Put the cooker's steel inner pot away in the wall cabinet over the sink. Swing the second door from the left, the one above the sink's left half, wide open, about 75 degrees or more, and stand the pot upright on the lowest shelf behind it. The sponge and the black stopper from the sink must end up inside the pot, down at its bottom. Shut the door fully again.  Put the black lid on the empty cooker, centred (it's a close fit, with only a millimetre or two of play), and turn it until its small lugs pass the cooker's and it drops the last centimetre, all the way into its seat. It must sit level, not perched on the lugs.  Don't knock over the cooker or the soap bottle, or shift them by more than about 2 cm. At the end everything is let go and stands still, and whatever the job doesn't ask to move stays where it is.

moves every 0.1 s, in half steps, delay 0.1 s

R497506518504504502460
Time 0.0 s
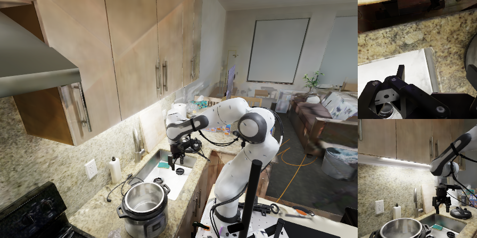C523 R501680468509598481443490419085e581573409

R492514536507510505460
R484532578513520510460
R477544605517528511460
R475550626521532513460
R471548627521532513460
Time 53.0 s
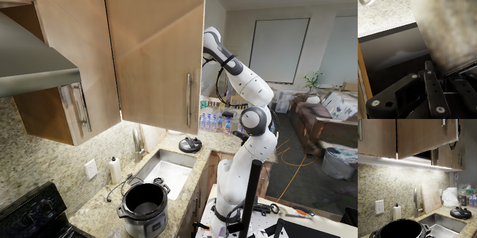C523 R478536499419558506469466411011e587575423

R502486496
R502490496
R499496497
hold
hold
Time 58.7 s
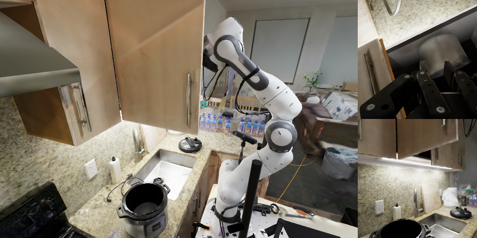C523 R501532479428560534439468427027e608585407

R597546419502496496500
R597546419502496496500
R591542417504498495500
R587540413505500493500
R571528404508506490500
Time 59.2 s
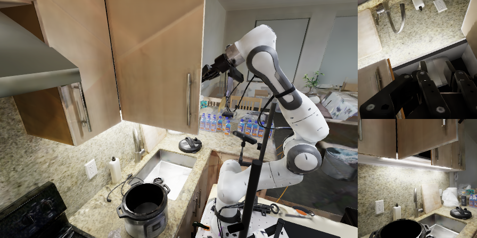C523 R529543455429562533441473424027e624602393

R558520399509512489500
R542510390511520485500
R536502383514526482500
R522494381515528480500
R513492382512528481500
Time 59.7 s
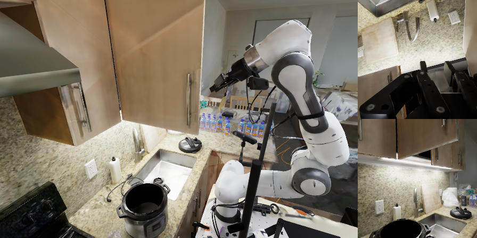C523 R539545424445565553425490434027e621608377

R490496400508524486500
R473498415505520489500
R448508437500514494500
R432512445497512497500
R422516452496510498500
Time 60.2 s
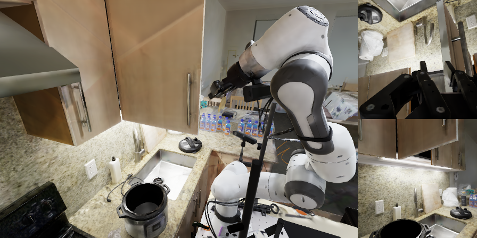C523 R532545404461566564415500447027e609605365

R422516452496510498500
R442510463496508498500
R460506472496506498500
R486502487
R500502496
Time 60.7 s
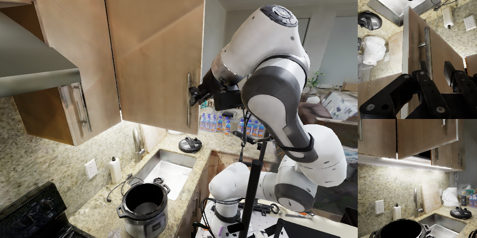C523 R515548395467568565411500454027e598601361

R506500500
R504500502
hold
hold
hold
hold
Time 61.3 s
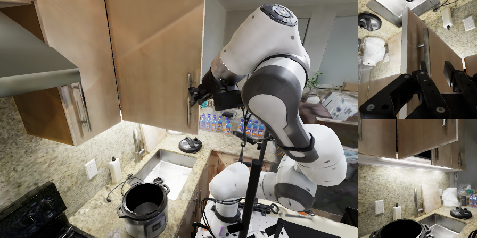C523 R515548395466568565411500454027e598601361

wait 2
R495500513
R488500523
R482500533
R481500535
R484500532
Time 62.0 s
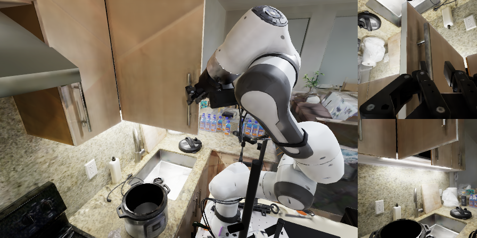C523 R513548400466569565411500454027e598600362

R486498529
R488498523
R489498521
R495500513
R498500506
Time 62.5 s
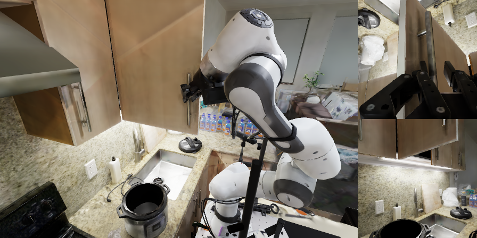C523 R510549406466569565411500454027e598600362

R501498498502500501473
R500498500502500501473
R500498500502500501476
R498500499500500500486
R497500501500500500488
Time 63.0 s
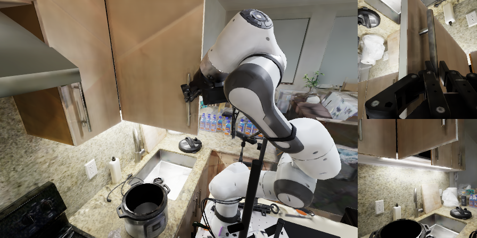C523 R510548406466568565411500454012e599600363

R497500501500500500488
R506500516500498500488
R514500530
R529500571
R541500600500498500490
R540500621
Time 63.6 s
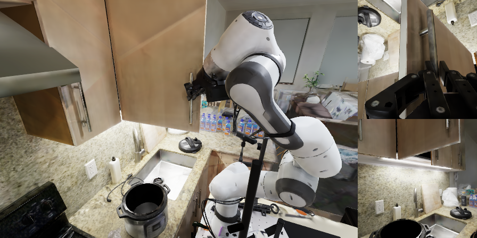C523 R515548418466568564412500453013e602600364

R532500620502496501490
R520500617
R514500617502498501490
R505500622
R498500623499496502490
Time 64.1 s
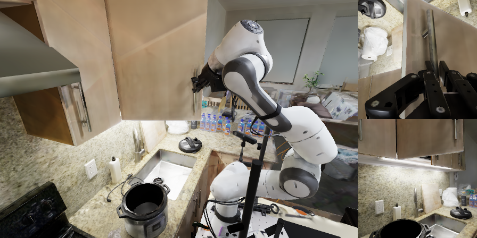C523 R520548445464568564413500451013e607599370

R488500621
R482500616500496500490
R472500614
R465500613500498500490
R456500610
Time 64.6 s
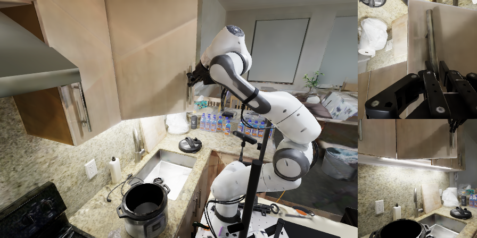C523 R516548476462567563415500448013e604590380

R451500607499496502490
R442500601
R435500598500496500490
R429500592
R424500587498498499490
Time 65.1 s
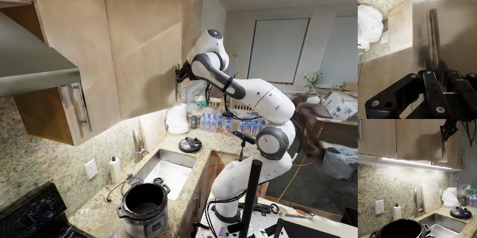C523 R501548504460567563416501445012e592579394

R416500580497496501490
R411500578
R427500556500496500490
R444500539
R467500521
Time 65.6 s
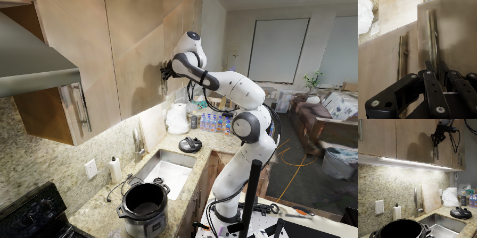C523 R478548523457566562418501443012e576572410

R473500517497498501490
R479500513
R485500509
R492500508
R493500506
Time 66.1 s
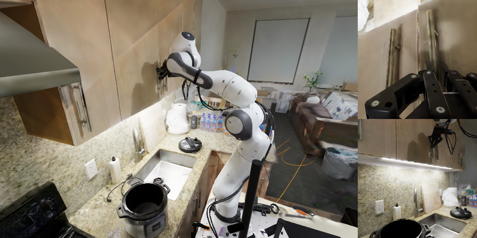C523 R473548526456566561419500442012e571572413

R491500507
R492500508
R496500505
R496500505
R496500505
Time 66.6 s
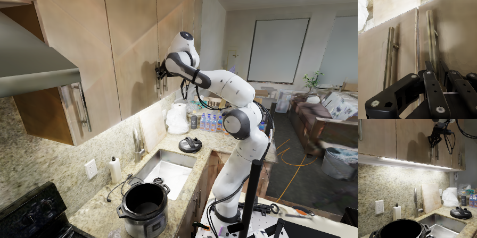C523 R472548527457567561419500442012e570572414

R496500505
R496500505
R496500505
R496500505
R496500505
R496500505
R496500505
R496500505
R496500505
R496500505
R496498505500500500523
R496498505500500500523
R506498490500500500523
R522500473498500499513
R540502452
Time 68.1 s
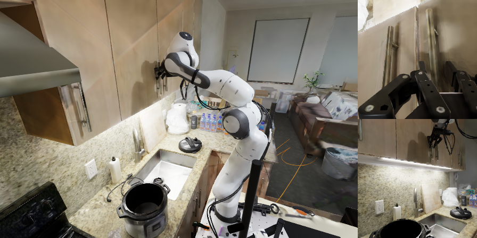C523 R472548526457567561419500442033e570572414

R546508448
R545546482495504496525
R541578515492506494525
R538604549488506493522
R537606552488506493513
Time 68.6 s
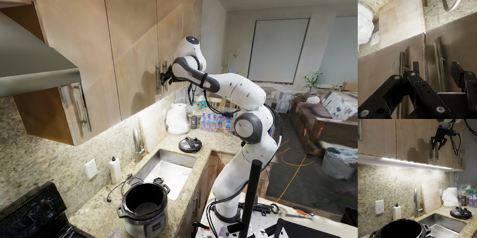C523 R483562524461572557417499445056e579573408

R544608549488506493500
R541608552488506493500
R538610553487504495500
R538606555487504495500
R537604557487504495500
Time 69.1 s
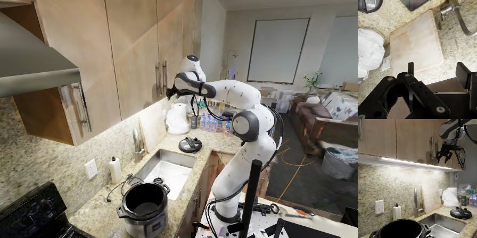C523 R493592539469581550414498450060e578573411

R537604557488506493500
R535602560488504493500
R533602562490504494500
R534600564489504495500
R534600564489504495500
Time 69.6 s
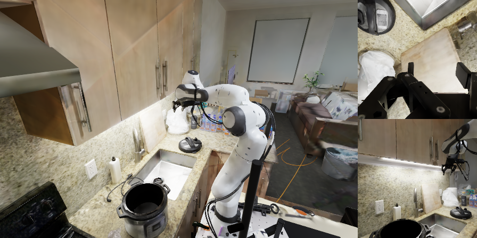C523 R502617553476587542411498454060e571572419

R534600569489504495500
R533598570490504494500
R530596573490504494500
R530594573491502496500
R531592576491502496500
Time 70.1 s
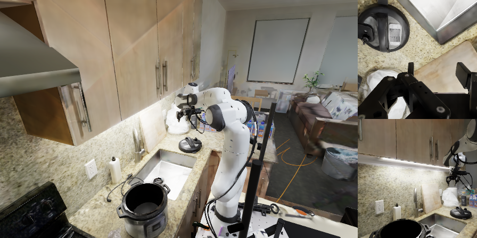C523 R511647573483593534409499459060e555576437

R534594575491504496500
R529592575491504496500
R527594574489502495500
R529594575488502497500
R526592576488502497500
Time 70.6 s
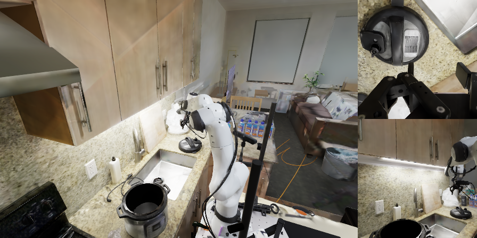C523 R520671590488596527407500462060e542587456

R528592577491502496500
R529592575491504496500
R526588572490504498500
R526584572488504497500
R517556553492502499500
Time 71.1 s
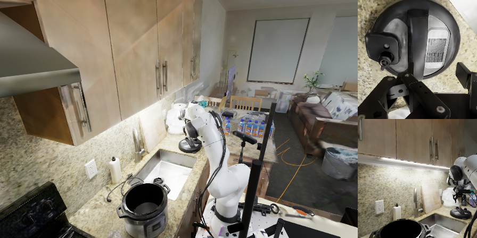C523 R528697609493598519406500466060e538609477

R508534534496500498500
R500504511
R497494501
R501496498
R503498497
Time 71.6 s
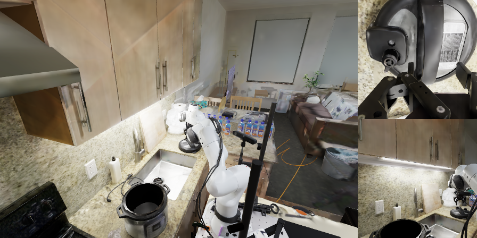C523 R530703615494598517406500466060e541622485

R501498498
R501496498
R501496498
hold
hold
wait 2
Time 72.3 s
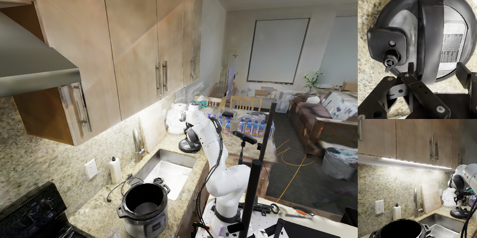C523 R530703615494598517406500466060e541622486

hold
R499514502500502500500
R498530504
R499544508
R497544512
R496528509
R498516506
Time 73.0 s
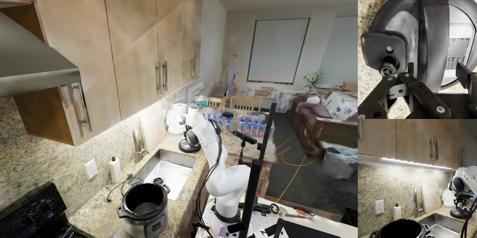C523 R530712616495599516406501467060e541626487

R498512504
R498512504
R498510506
R497502503
hold
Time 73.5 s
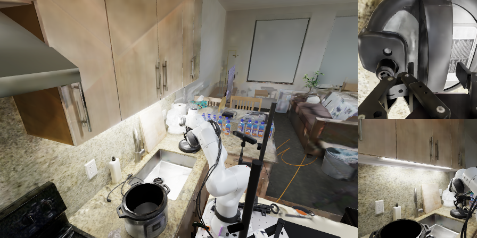C523 R529714617495598517406501467060e541628488

hold
hold
hold
hold
hold
R500500500500502500460
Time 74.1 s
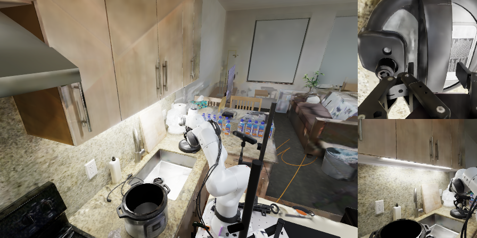C523 R529714617495598517405500467060e541628488

R500500500500502500460
R502500501500500500460
R502500501500500500460
R502500501500500500462
R500500500498500499472
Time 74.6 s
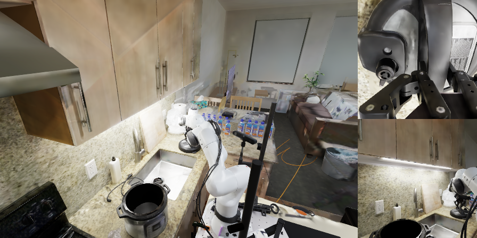C523 R529714617494598517405500468029e541628488

R500500500498500499472
R500500500500500500472
hold
hold
hold
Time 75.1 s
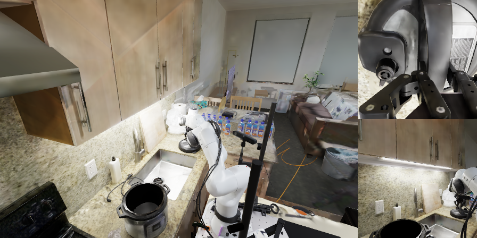C523 R529714617495598516405500468029e541628488

hold
R499482497
R498464495
R496424490
R495392487
R492384477
